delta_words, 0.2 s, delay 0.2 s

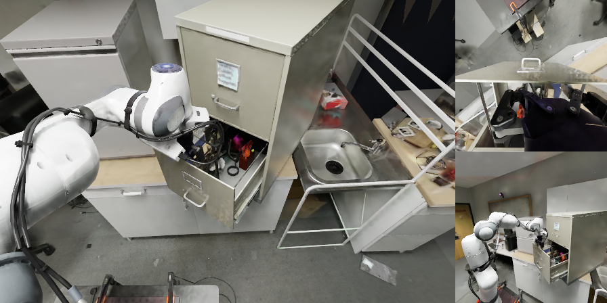R -144 601 487, -1 100 1, -83 -1 55, 88. Camera 1006, 0 75 66, 100 0 0

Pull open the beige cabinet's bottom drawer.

R left 55 down 3 near 79 tipnear 1
